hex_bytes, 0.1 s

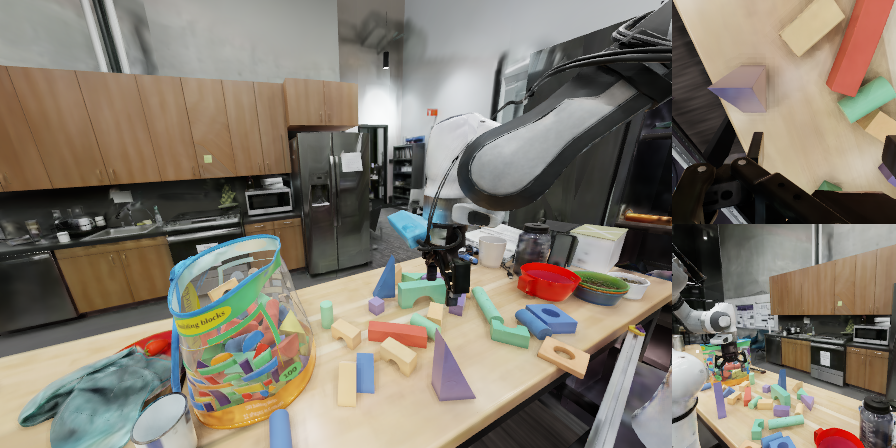R 205 284 421, -1 100 3, -1 -3 100, 88. Camera 475, -2 27 96, 100 7 0

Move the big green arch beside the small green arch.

7D38B280F7FE7FB7F2000
